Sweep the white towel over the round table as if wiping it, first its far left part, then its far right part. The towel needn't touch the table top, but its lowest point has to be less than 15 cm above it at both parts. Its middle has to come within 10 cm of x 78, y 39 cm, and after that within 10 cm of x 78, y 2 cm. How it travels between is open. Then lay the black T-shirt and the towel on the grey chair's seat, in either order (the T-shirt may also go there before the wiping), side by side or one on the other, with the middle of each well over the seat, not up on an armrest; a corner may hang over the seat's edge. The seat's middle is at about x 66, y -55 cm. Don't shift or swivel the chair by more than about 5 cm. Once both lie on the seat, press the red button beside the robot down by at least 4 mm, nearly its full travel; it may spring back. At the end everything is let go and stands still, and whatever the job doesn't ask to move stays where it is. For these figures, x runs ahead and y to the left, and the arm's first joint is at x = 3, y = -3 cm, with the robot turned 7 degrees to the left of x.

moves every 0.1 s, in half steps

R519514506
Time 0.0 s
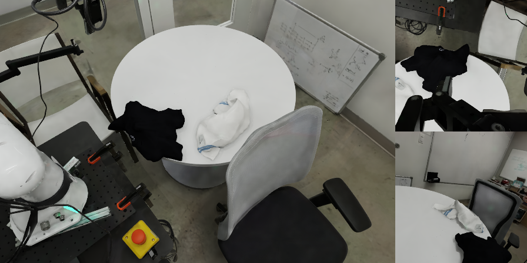C557 R431588384474596506426475562084e374536288

R540528511499500498500
R577556520499498494500
R610578528498496492500
R637596532497496490500
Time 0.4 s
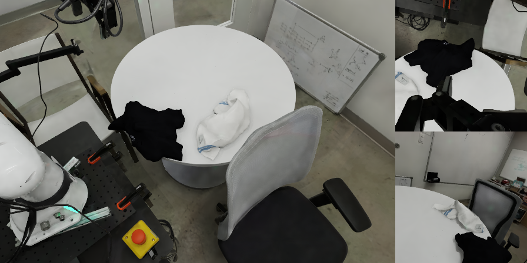C557 R439595387476597507425477562084e378533292

R650604536497496490500
R656608537496496488500
R657608539494494489500
R657604539494494489500
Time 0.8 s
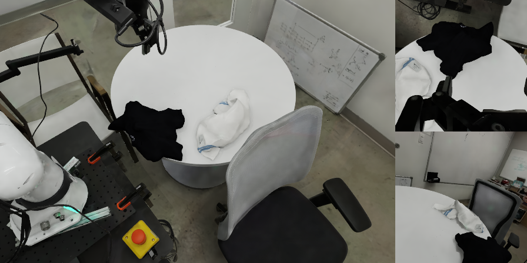C557 R460612392481598506424481562084e388529304

R659600543494494489500
R662598545496494488500
R664600544496494488500
R664604544495494487500
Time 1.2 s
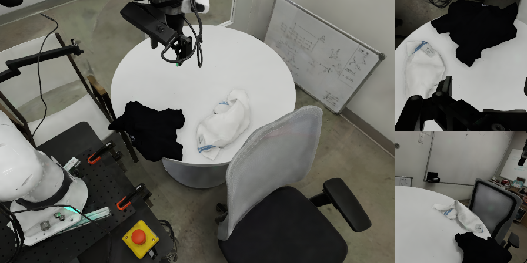C557 R480627397486599505422486561084e403528318

R661608543494492485500
R659612543494492485500
R657616544494492485500
R654620543495494487500
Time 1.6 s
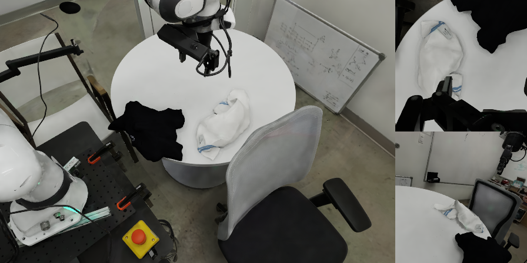C557 R500644403492600503420492560084e418532333

R651624542494494489500
R648630539495494491500
R646634540496494493500
R641638539498496492500
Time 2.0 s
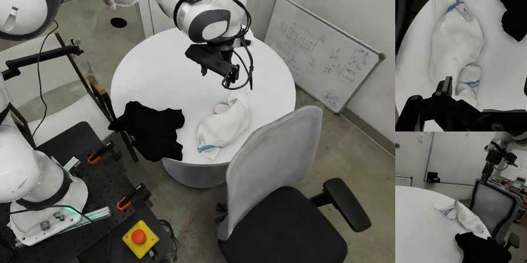C557 R515661406495600501419495559084e432541344

R634640540498496492500
R618628539501496493500
R604614538501496493500
R586588534502496495500
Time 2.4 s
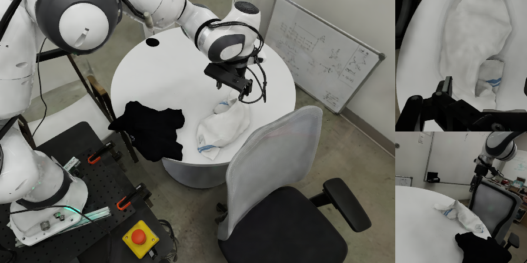C557 R531683410498600499419499558084e446556355

R571564530502496495500
R552534525
R537512519
R526500515
